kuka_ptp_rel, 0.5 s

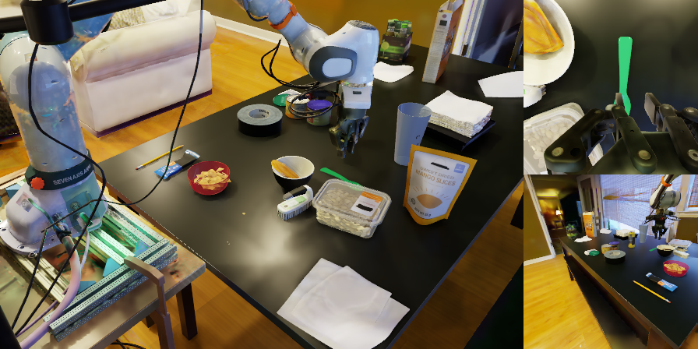R joints -21 45 -9 -91 11 137 65, 611 -333 98, 2 1 -100, 99 -17 1, 32. Camera -312 -816 716, 63 53 -57, 65 -76 0

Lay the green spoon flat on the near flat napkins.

PTP_REL {A1 -0.67, A2 -0.08, A3 0.78, A4 -0.02, A5 -0.87, A6 0.05, A7 0.52}
GRIP(33.4)
